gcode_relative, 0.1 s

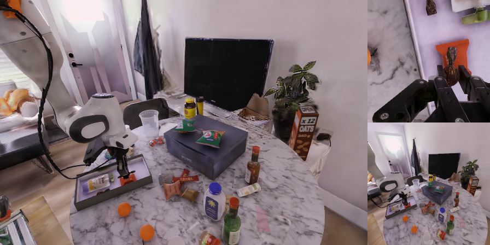R 402 142 62, 0 0 -100, 57 82 1, 24. Camera 150 -427 588, 66 59 -47, 64 -76 -6

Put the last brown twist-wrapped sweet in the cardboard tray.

G91 G1 X0.1 Y-0.4 Z-0.9 A0.0 B0.0 C0.0 S0.1
